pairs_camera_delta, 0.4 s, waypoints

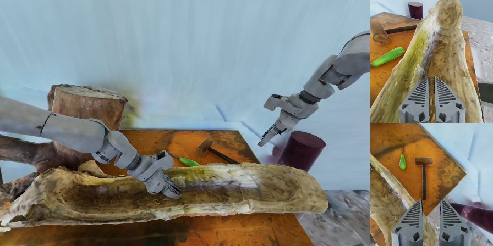R 362 77 621, -17 66 73, 66 -47 58, 60. L -28 294 564, 57 67 47, 27 39 -88, 18. Base. Camera 581, 1 -87 -50

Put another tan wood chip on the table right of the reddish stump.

R: position x=+0 y=+0 z=+0 rotation rx=-0.1 ry=+0.0 rz=+0.0 grip=+1 | L: position x=+0 y=+2 z=+1 grip=+1
